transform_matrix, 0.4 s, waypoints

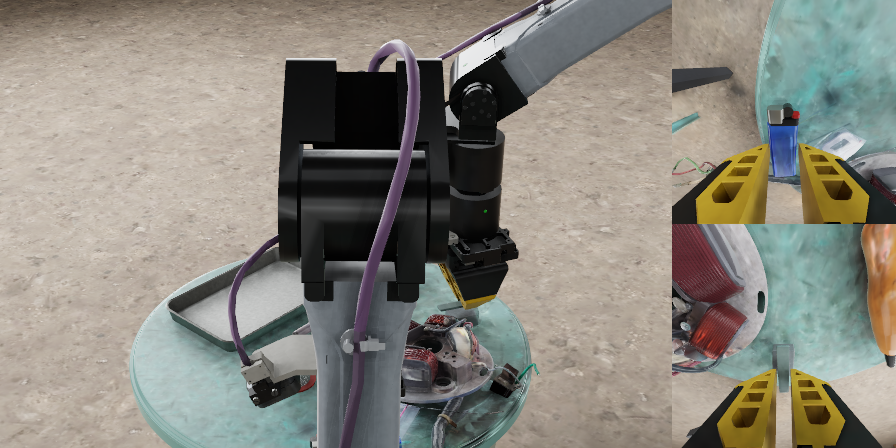R 263 -142 35, 1 -3 -100, 87 -49 2, 9. L 203 98 26, -1 0 -100, 74 -67 -1, 24. Camera -286 662 642, 60 -65 -48, -74 -68 0
right matrix: 0.487 0.873 0.012 0.263 0.873 -0.486 -0.028 -0.142 -0.019 0.025 -1.000 0.035; gripper: 0.009
left matrix: 0.671 0.741 -0.011 0.203 0.741 -0.671 0.001 0.098 -0.006 -0.009 -1.000 0.026; gripper: 0.024

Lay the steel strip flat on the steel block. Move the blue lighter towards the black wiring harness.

right matrix: 0.492 0.870 0.007 0.263 0.870 -0.492 -0.021 -0.142 -0.015 0.016 -1.000 0.037; gripper: 0.000
left matrix: 0.673 0.739 -0.006 0.204 0.739 -0.673 -0.002 0.098 -0.005 -0.003 -1.000 0.027; gripper: 0.014
